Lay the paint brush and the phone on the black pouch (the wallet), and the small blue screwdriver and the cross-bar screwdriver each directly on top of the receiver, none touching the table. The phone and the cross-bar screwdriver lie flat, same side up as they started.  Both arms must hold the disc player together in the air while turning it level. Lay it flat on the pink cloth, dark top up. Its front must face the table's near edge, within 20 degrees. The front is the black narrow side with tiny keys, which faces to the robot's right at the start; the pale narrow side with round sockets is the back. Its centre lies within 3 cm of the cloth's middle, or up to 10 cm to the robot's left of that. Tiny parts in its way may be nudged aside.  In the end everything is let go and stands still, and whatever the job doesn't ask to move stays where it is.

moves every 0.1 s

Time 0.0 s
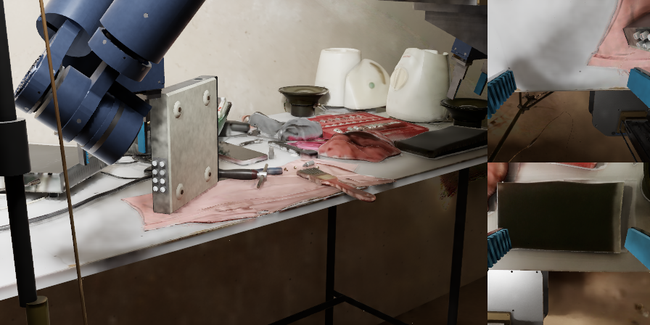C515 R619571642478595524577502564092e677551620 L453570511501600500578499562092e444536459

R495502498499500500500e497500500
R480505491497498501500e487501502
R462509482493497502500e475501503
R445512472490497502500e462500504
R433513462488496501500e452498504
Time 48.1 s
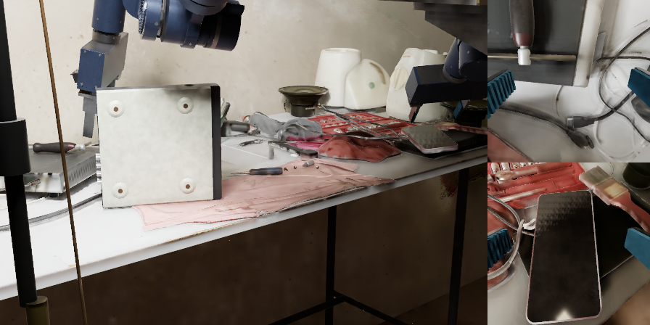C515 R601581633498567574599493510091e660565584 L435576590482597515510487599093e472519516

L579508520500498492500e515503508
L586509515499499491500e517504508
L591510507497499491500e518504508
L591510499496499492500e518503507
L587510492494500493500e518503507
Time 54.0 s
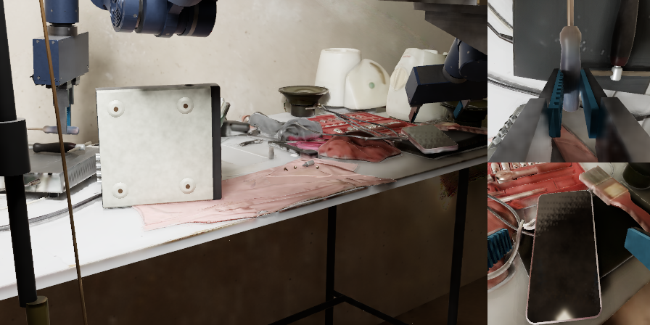C515 R601581633498567574599493510091e660565584 L420572564495600500511500599013e462515511

L471491478e488492494
L484495487e494495496
L494498496e498497499
hold
hold
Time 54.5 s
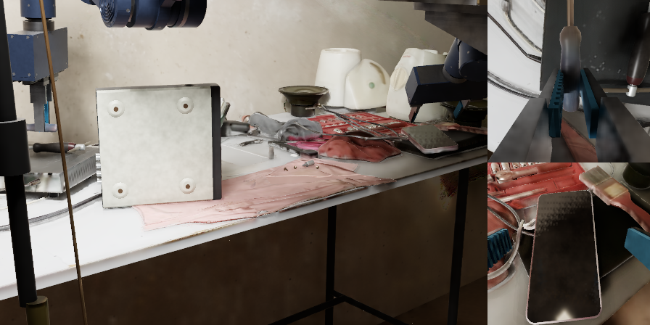C515 R601581633498567574599493510091e660565584 L414571559496600500511500599013e460514509

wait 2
L500506500
L500512500
L500513499
L500513499
L500514500
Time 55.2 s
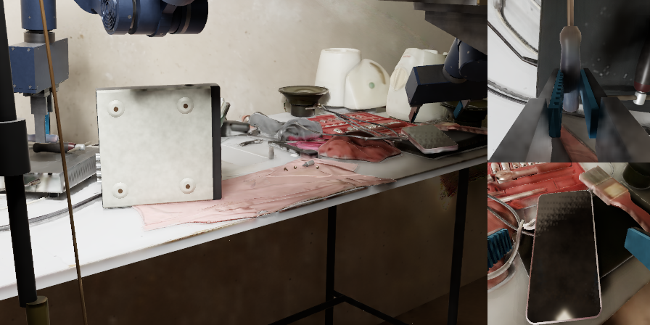C515 R601581633498567574599493510091e660565584 L414576559496600500511500599013e460516509

L500514500
L500513500
L500513500
L500513500
L500508499
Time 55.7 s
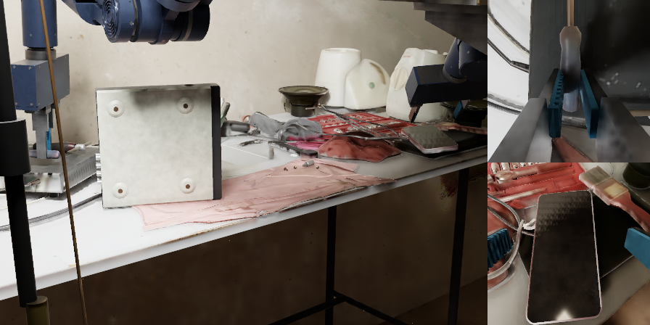C515 R601581633498567574599493510091e660565584 L414583559496600500511500599013e461518508

L500504499
L500504500
L500505500
L500504500
L500502500500500499517
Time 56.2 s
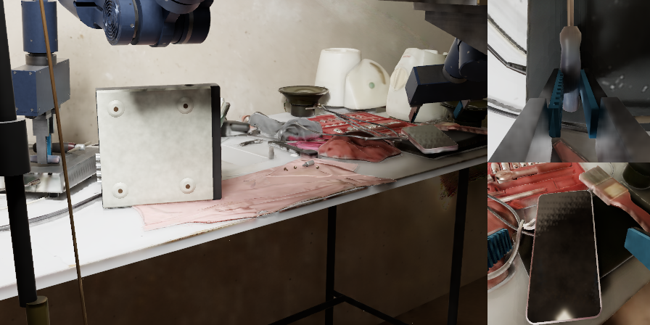C515 R601581633498567574599493510091e660565584 L414585559496600500511500599017e461519508

L500501500500500500517
L500500500500500500508
L500500500
hold
hold
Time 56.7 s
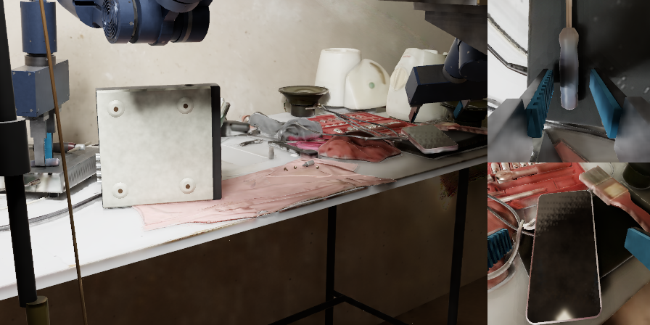C515 R601581633498567574599493510091e660565584 L414585559496600500511501599030e461518508

L500495500
L500488500
L500486500
L500486500500500500540
L500485500500500500540
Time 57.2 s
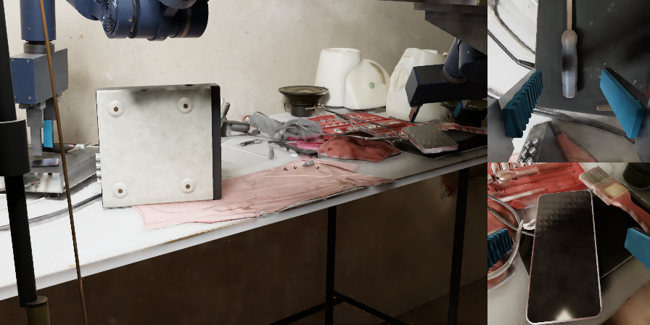C515 R601581633498567574599493510091e660565584 L413580559496600500511501599047e460517508

L500486500500500500540
L500492500500500500524
L500498500500501500509
hold
hold
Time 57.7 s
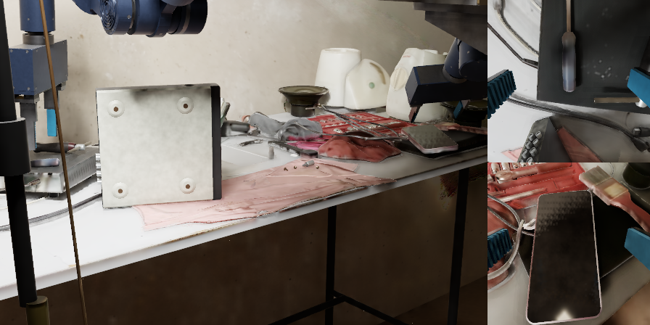C515 R601581633498567574599493510091e660565584 L413576559496600500511500599092e460516509

hold
L499498501501499500500e499499500
L497493504503497500500e496498498
L495486507505495500500e491496495
L494479510507494500500e487495492
L495473512508493500500e485493490
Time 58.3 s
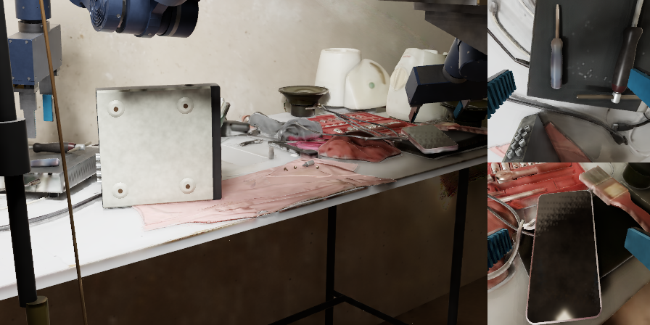C515 R601581633498567574599493510091e660565584 L412569562496600509503491600092e456514506

L497469513509492499500e483492488
L501466513509492498500e481491486
L506465511509493497500e479490483
L513466508508495496500e479490481
L521469503506496495500e479489480
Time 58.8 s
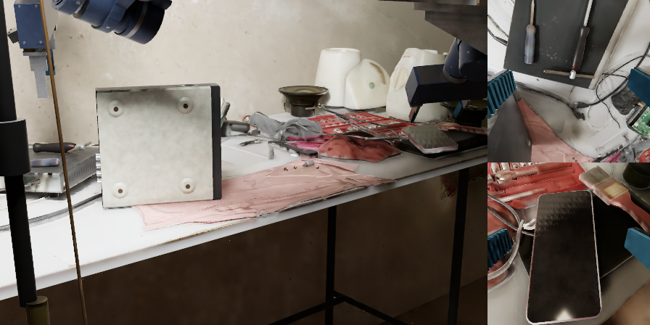C515 R601581633498567574599493510091e660565584 L416551569499597524489476596092e446509497

L528473497504497494500e480488479
L534479491501498493500e481487479
L538485484498499492500e483486479
L540491478495500492500e485486480
L540497473493500492500e486487481
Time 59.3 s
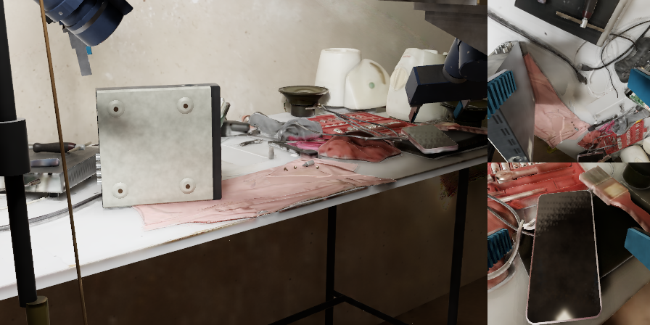C515 R601581633498567574599493510091e660565584 L436542562512597522482480596092e437503487

L539500468492499492500e488488481
L536502466491499493500e490489483
L531503467490500494500e492490486
L524503471491500495500e494492489
L517502479494500497500e496494492
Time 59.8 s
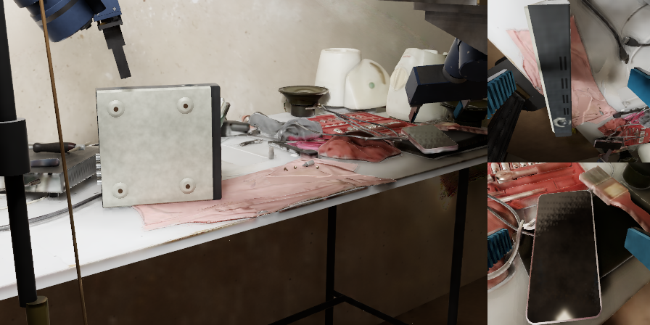C515 R601581633498567574599493510091e660565584 L453544546524597507480498598092e433498479

L510501487496500498500e497496495
L503500495e499498498
hold
hold
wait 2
R495498501501499501500e499500501
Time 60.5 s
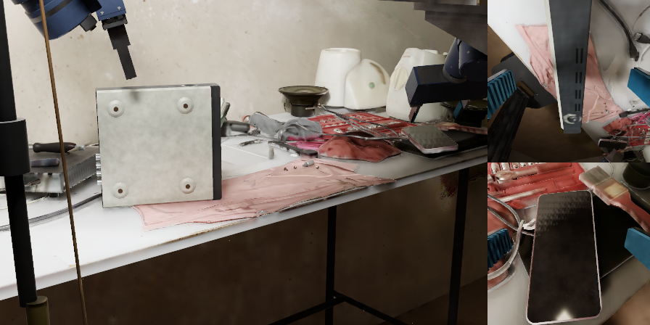C515 R601581633497567574599493510091e660565584 L455544544525597505480500598092e432497478

R481492503504497505500e495499505
R461483504508494510500e489498510
R443474504512491514500e483496514
R428465500514488517500e478494517
R414455491516484521500e473492520
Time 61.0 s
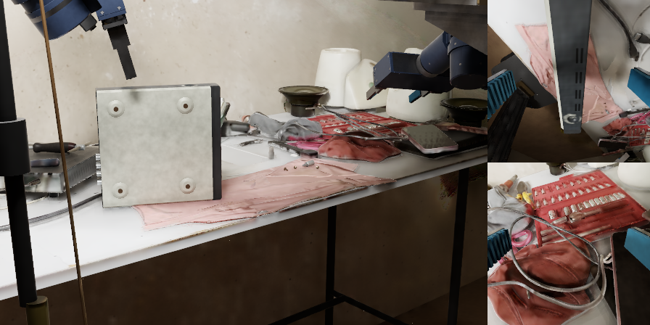C515 R572568633470548582595515527091e652563590 L455544544525597505480500598092e432497478

R408449479517481523500e472489522
R404446465518476523500e470486524
R406447450517472522500e469483525
R411453435517469520500e468480525
R420464423516467516500e468478523
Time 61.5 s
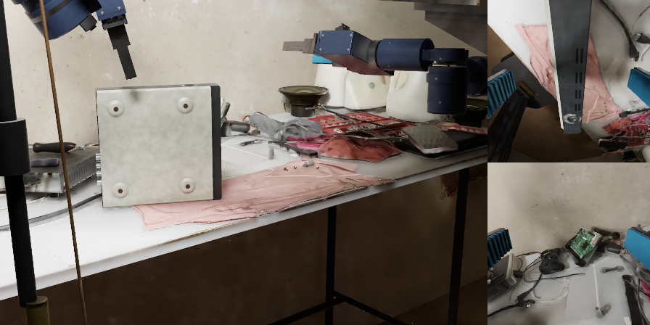C515 R527544611425506566564534569091e638556602 L455544544525597505480500598092e432497478

R432479416515466511500e469476522
R445496414514466507500e471474520
R458513420514468502500e473474519
R469528431514470497500e476474516
R479539444513474493500e479475515
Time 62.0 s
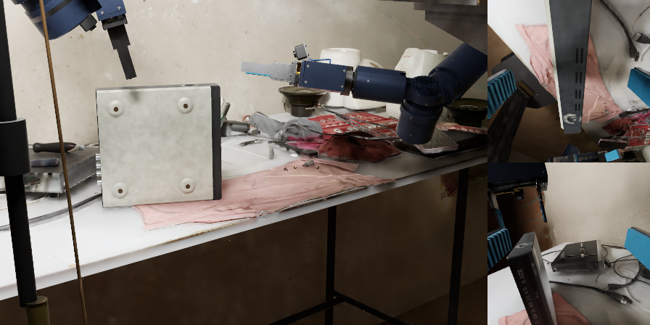C515 R499547565401489504502516599091e622541612 L455544544525597505480500598092e432497478

R487545460513479491500e482477511
R492545474512483491500e485480509
R496540486509488491500e488483507
R498531493507492493500e491487505
R499518498504496496500e495493503
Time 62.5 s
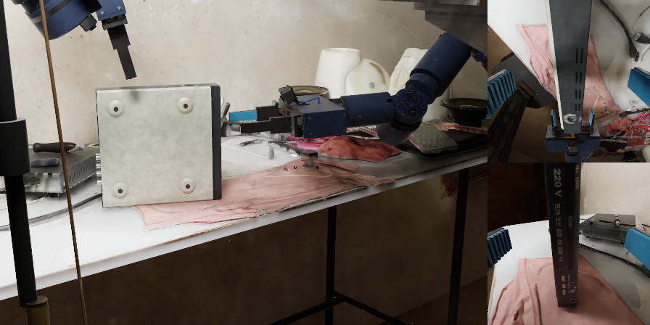C515 R496567554402505479479501598091e615533616 L455544544525597505480500598092e432497478

R500506500502498498500e499497501
hold
hold
hold
hold
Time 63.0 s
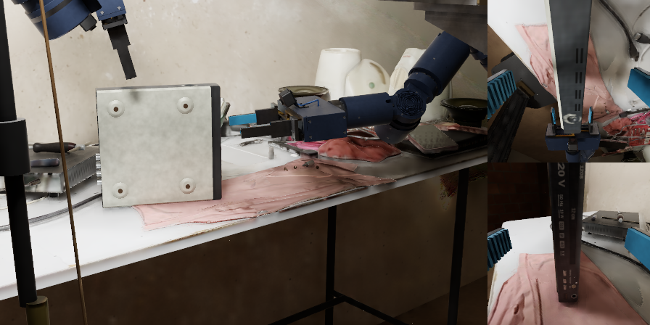C515 R496568553403507478478500598091e615532616 L455544544525597505480500598092e432497478

R495501498500500500492 L501506500500499500492
R489501496500500500492 L502512500500499500492
R488500495 L502513499
R489501496500500500490e498506490 L502513499500499500489
R488501496500500500490e498507489 L503514500500499500490e504518500
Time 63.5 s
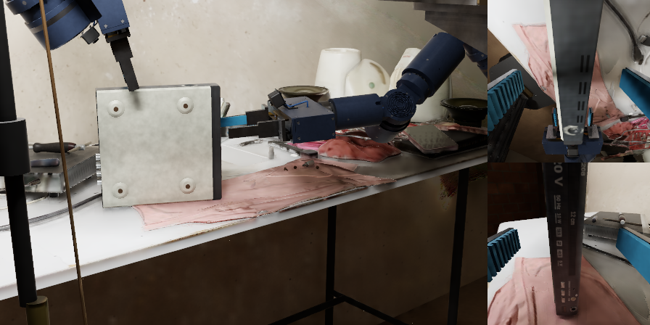C515 R491568552403507478478500598076e613532612 L456549543525597505478500598078e432501476

R489501496 L503513500e504518502
R489501496500500500492 L504513500500500500491
R488501496500500500492 L503514501500500500491
R490500498 L502511501
R490500497 L503511500
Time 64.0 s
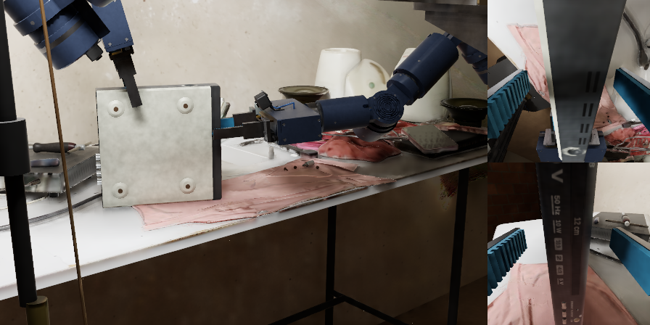C515 R485569551403507479479501598067e609532607 L457556543525597505478501597069e433507476

R489501497e496503488 L503512500
R493500497e500505492 L502508500
R494501497 L502507500
R490501498 L503510501
R493500498500500500460 L502507500500500500460
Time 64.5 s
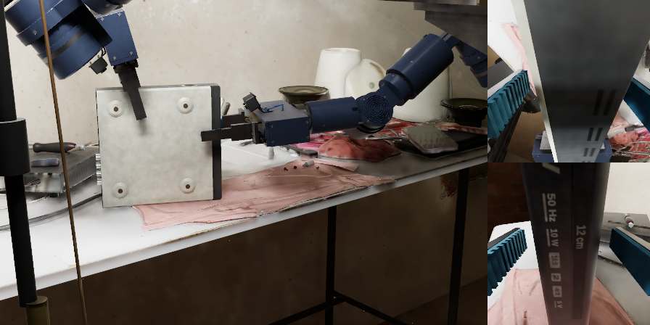C515 R480569550403507479479501598058e607533603 L458560544525597505478501598060e434509476

R499500499501500500460 L500502500500500500460
R500500500500500500460 L500500500500500500460
R500500500500500500465 L500500500500500500466
R500500499500500500466 L500500500500500500467
R500501500500500500466 L500500500500500500467
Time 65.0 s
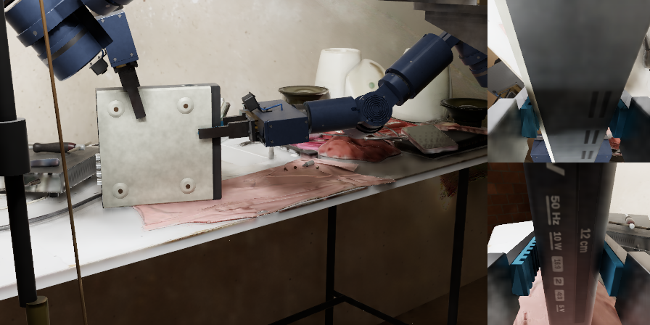C515 R480569549403506478478500598034e607533602 L458561544525597505478500598034e434509476

R500495500 L500494500
R500488500 L500489500
R499489505503501501490 L499489505503501501490
R498491509505502501490 L498491509505502501490
R498493511507502501490 L497493510507502501490
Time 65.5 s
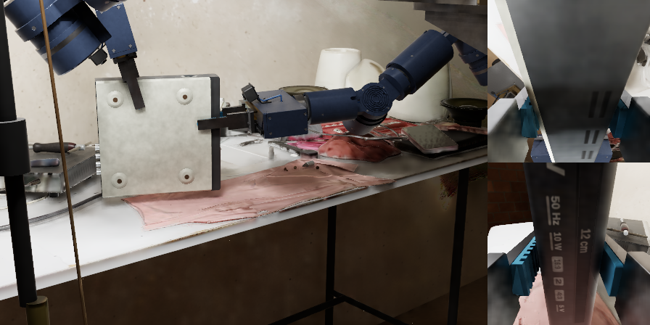C515 R480565551402507480480495598034e608532604 L458556546524597509480495598034e434508476

R498494512507502502490e506505502 L497494511508502501490
R498496513508503502490e506507500 L498496512508503501490
R498498513509504501490 L498498513508503502490
R498500513509503501490 L498500513509503502490
R498501513509503502490 L498501513510504501490
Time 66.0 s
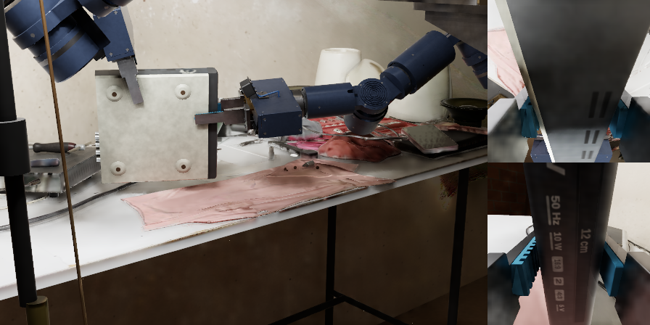C515 R479563558401507487486479597034e610533605 L457555553522595524485479597034e433511472

R498500513510504502490 L498502513511504501490
R499500514511504501490 L499502513511504501490
R500501513512504501490 L499502513512504501490
R500501513512504501490 L499503513513504501490
R501501513513505501490 L500504513513505501490
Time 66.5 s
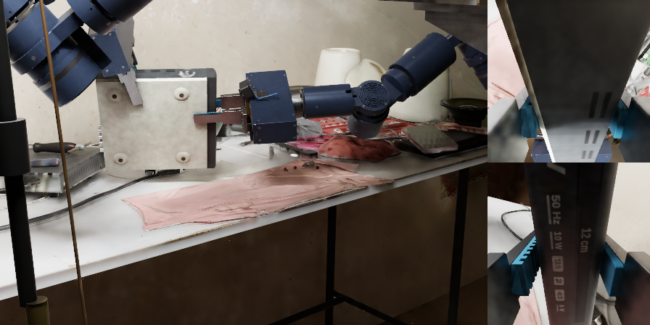C515 R478563565400506496494457590034e610534605 L456556560522588543493458590034e434518464

R502502513514506501490e504507496 L501504513514505501490
R503502513515506500490e504507495 L502505512515505500490
R503502512516505500490 L502505511516505499490
R504502510516505500490 L503506510516505499490
R506502509515506499490 L504507509516506499490
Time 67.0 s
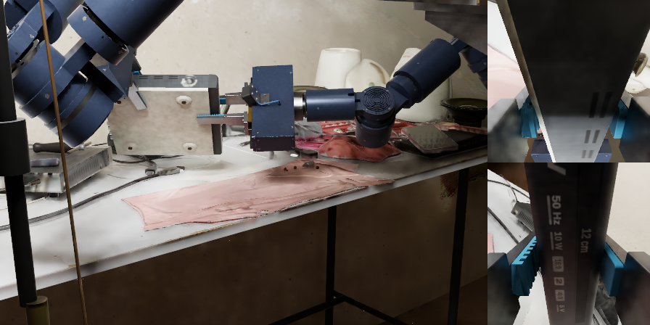C515 R480564572400505507502433574034e611537603 L457558567528572564502433574034e439528453

R507503508516506499490 L506507507516506499490
R508503506516506499490 L507507506516505499490
R509502504515506498490 L508508505516505498490
R510503503515506498490 L509508504515506498490
R511503502515506498490 L510508503515505497490
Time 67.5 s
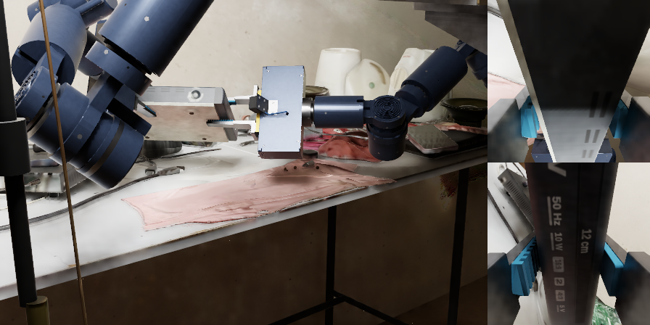C515 R485566573402503519507414550034e612539599 L461562569537549579507414550034e448539443

R511503500515505497490 L511508502515505497490
R512503499514505497490 L511508502515505497490
R512502498514505498490 L511507501514505497490
R512502497512505498490 L511506499513504497490
R512502497511504497490 L510506499511504497490
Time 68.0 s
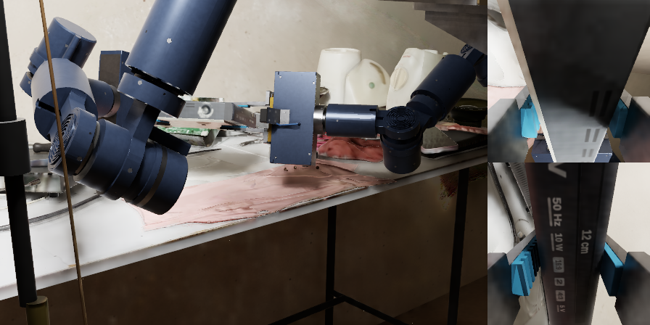C515 R491567573404502528506404526034e613542595 L467565570546526585506404526034e459549441

R507501498506503498490 L507504500506503498490
R506501498506502499490 L506503499506502498490
R508501498508503498490 L507503498508502498490
R508501497506503498490 L507504499506502498490
R507501497505502499490 L507503499505502498490
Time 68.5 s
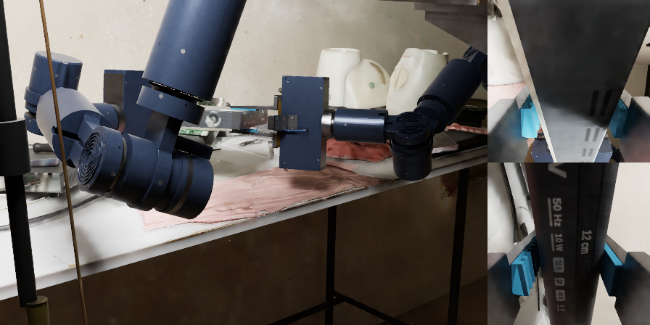C515 R495568572406501533504401514034e613544593 L471567569550514585503401514034e465554443

R507501497505502499490 L506503499506502499490
R506501498505502499490 L505503499505502499490
R505500498505502499490 L505502499504502499490
R503500499 L503501499503501499490
R503500499502501499490 L502501499503500499490
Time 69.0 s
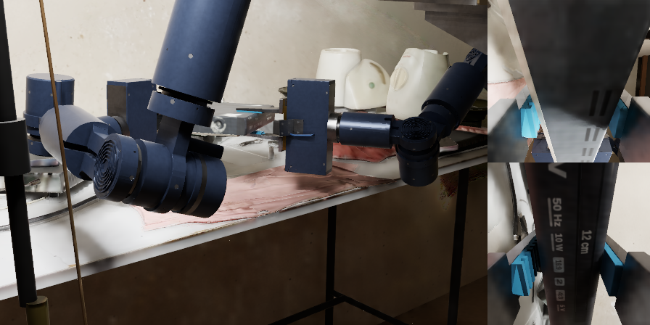C515 R497569570407501536502400506034e614545591 L473568569553506585502400507034e469557446

R504500498503501499490 L503501499503501499490
R504500498503501499490 L504502499503501499490
R504500499 L503501499
R504500499502501499490 L503501499502501500490
R503500499503501500490 L503501500503501500490
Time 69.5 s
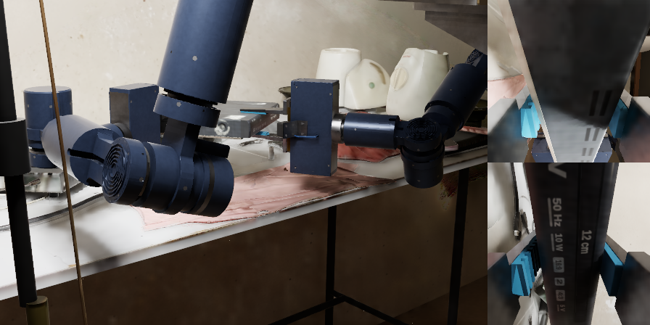C515 R499569570407501537500400502034e614545590 L475569568554502584500400502034e471558447

R503500499502501500490 L502501500
hold
R500495500 L500495500
R500490500 L500490500
R500493500e494494505 L500494500
